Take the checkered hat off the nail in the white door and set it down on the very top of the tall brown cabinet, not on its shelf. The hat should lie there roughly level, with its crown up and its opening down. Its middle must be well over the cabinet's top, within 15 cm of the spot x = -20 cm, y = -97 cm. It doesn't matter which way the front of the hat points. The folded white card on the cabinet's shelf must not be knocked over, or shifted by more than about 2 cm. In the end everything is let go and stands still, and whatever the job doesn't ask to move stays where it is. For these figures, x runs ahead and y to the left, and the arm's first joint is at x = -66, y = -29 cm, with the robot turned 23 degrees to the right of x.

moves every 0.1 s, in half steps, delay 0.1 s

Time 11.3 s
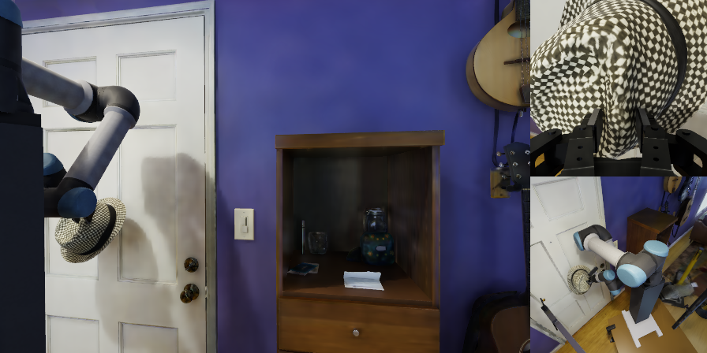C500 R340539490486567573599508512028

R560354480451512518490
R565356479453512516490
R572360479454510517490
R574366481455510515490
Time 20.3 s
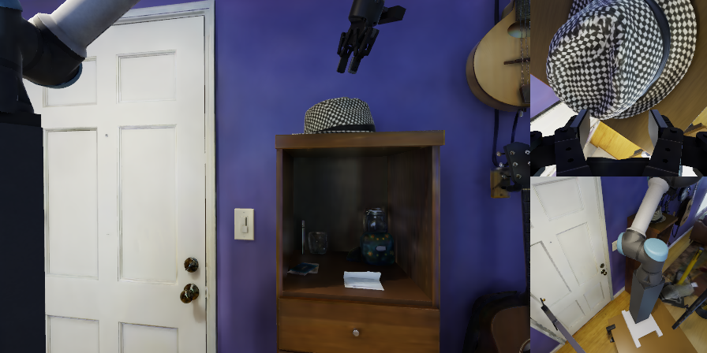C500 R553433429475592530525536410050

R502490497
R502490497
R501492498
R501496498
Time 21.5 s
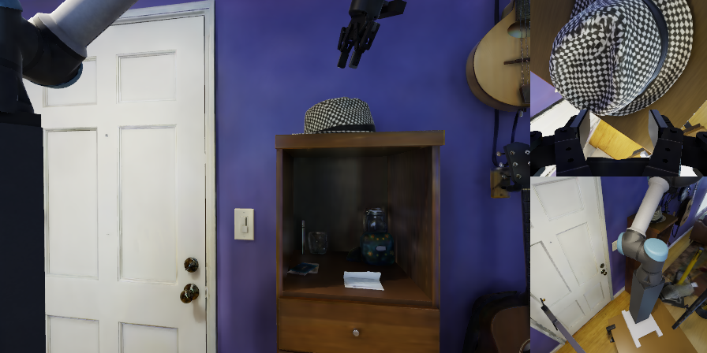C500 R554431428475592530526536410050

hold
hold
hold
hold
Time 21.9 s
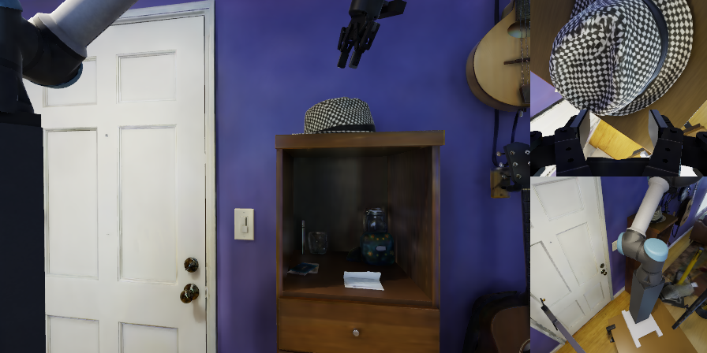C500 R554431428475592530526536410050

hold
hold
hold
hold
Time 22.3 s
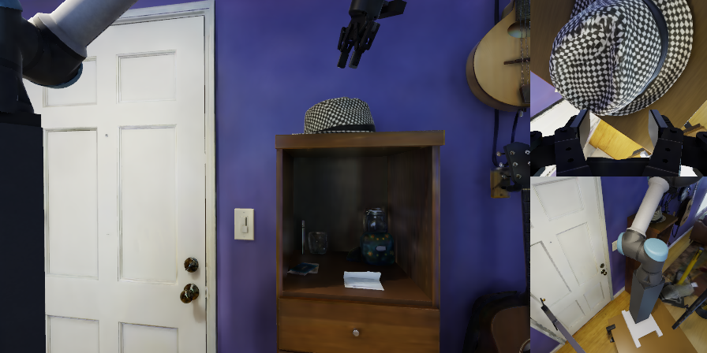C500 R554431428475592530526536410050

done
